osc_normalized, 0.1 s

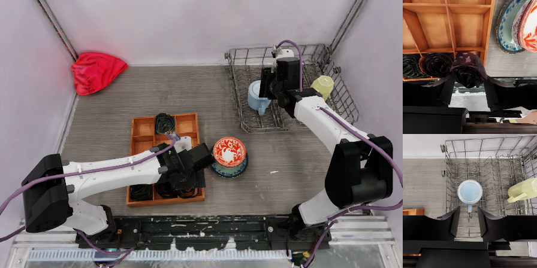R 452 -244 187, 83 1 -56, 1 -100 0, 44. L 135 48 92, 33 -6 -94, 6 -99 8, 69. Camera -114 -8 855, 50 1 -87, -1 -100 -2

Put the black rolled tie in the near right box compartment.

[0.000, 0.000, 0.000, 0.000, 0.000, 0.000, -0.04, 0.014, -0.008, -0.023, 0.012, 0.048, -0.005, 0.36]
